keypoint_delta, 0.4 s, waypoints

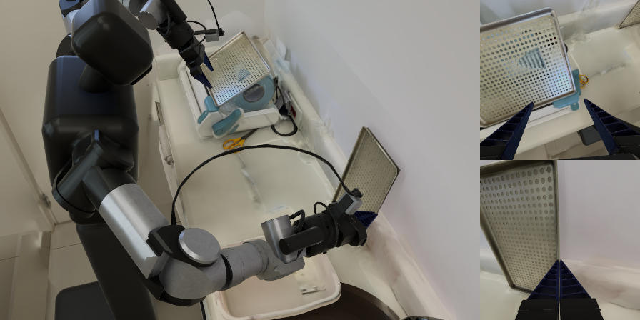R 337 849 685, 86 14 49, 49 4 -87, 4. L -98 789 1224, 56 83 -1, 0 -1 -100, 103. Camera 997, 0 69 72, 100 0 0

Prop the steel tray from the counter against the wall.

R500510500502499495498499503
